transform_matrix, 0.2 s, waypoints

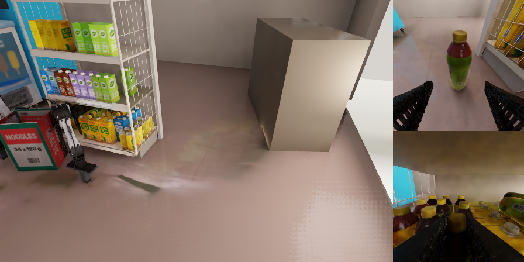R 377 -109 248, 97 1 23, 2 -100 -2, 30. L 377 323 69, 90 -23 -38, -25 -97 0, 94. Camera -907 -1571 1074, 80 27 -53, 32 -95 0
right matrix: -0.227 0.018 0.974 0.377 -0.027 -1.000 0.012 -0.109 0.973 -0.024 0.228 0.248; gripper: 0.030
left matrix: 0.366 -0.251 0.896 0.377 -0.095 -0.968 -0.233 0.323 0.926 0.000 -0.378 0.069; gripper: 0.094

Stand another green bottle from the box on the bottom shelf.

right matrix: -0.187 -0.001 0.982 0.397 0.047 -0.999 0.008 -0.108 0.981 0.048 0.187 0.239; gripper: 0.025
left matrix: 0.366 -0.252 0.896 0.377 -0.095 -0.968 -0.233 0.323 0.926 0.000 -0.379 0.069
